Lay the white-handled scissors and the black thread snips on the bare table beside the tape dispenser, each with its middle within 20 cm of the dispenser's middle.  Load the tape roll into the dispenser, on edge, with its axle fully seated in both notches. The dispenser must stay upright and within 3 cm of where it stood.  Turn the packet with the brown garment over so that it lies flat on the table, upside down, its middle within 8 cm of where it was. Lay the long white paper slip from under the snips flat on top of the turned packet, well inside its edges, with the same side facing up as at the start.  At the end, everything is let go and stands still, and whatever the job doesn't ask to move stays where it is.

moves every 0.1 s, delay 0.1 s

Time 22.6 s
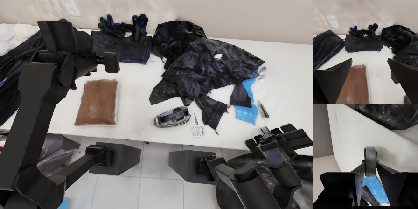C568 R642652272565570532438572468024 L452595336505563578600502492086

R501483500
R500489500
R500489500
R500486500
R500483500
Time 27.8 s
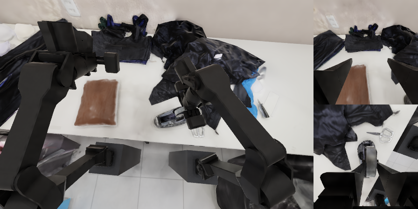C568 R536629295500600502524502403024 L452595336505563578600502492086

R497512504
R496514504
R497514503
R499514501
R500513500
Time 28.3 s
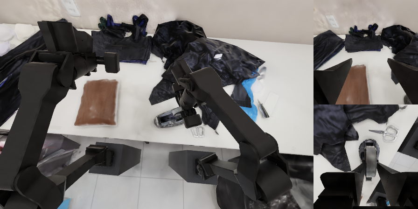C568 R534635297500600502525502403024 L452595336505563578600502492086

R500509500
R500508500
R500509500
R500509499
R500508499
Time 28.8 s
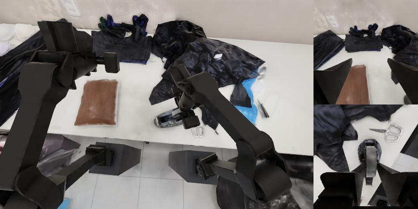C568 R534639297500600502525502403024 L452595336505563578600502492086

R499507500
R500506500
R500506500
R500505500
R499505500
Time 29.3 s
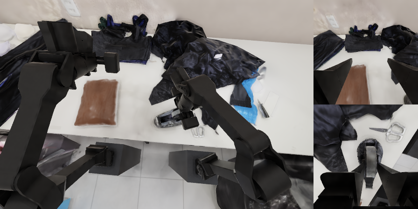C568 R534642297500600502525502403024 L452595336505563578600502492086

R500505500
R500505500
R500505499
R500505500
R500504500
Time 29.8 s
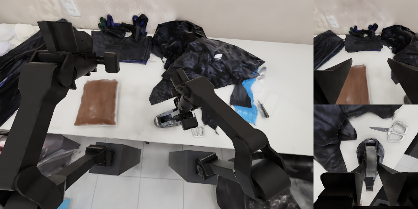C568 R534645297500600502525502403024 L452595336505563578600502492086

R500503500
R500504500
R500505500
R500505500
R500503500
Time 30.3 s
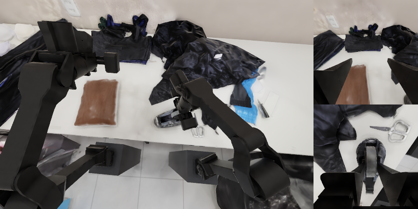C568 R534647297500600502525502403024 L452595336505563578600502492086

hold
hold
hold
R500500499500500500521
R500500499500500500521
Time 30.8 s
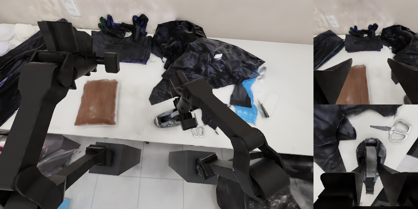C568 R534647297500600502525502403026 L452595336505563578600502492086

R500501500500500500515
hold
hold
hold
hold
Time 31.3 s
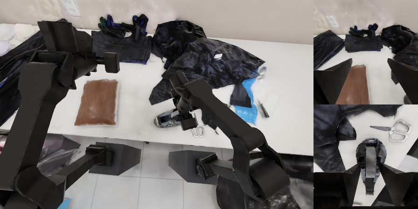C568 R534647297500600502525502403043 L452595336505563578600502492086

hold
R500494500
R500488499
R501485499
R501485499
R500486500
R500486500500500500480
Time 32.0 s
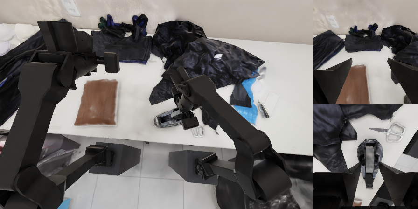C568 R534642297500600502525502403043 L452595336505563578600502492086

R500485500500500500480
R500485499500500500491
R500485499500500500509
R500485500
R499488500
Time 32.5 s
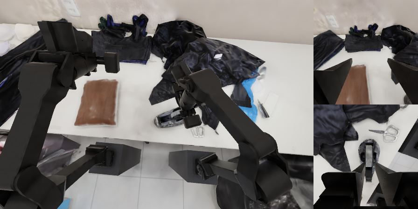C568 R534634297500600502525502403021 L452595336505563578600502492086

R500488499500500500486
R500487499500500500486
R500489500
R500495500500500500507
hold
